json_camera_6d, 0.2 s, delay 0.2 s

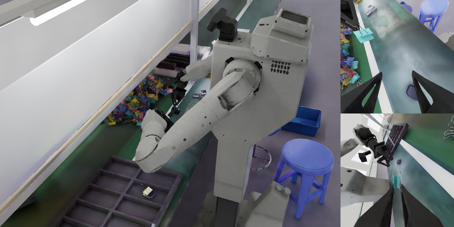R 32 -57 2173, -21 81 -55, -39 45 80, 18. L 3 74 2030, 39 27 88, 63 61 -47, 69. Camera 1304, 0 -83 -56
{"right": {"position": [0.032, -0.057, 2.173], "rotation": [-0.896, -0.382, -0.226, -0.393, 0.447, 0.804], "gripper": 0.018}, "left": {"position": [0.003, 0.074, 2.030], "rotation": [0.667, -0.742, -0.065, 0.635, 0.612, -0.472], "gripper": 0.069}}

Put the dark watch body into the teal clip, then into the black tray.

{"right": {"position": [0.034, -0.053, 2.173], "rotation": [-0.901, -0.372, -0.221, -0.385, 0.455, 0.803], "gripper": 0.000}, "left": {"position": [-0.020, 0.101, 2.004], "rotation": [0.739, -0.659, -0.137, 0.419, 0.610, -0.672], "gripper": 0.070}}
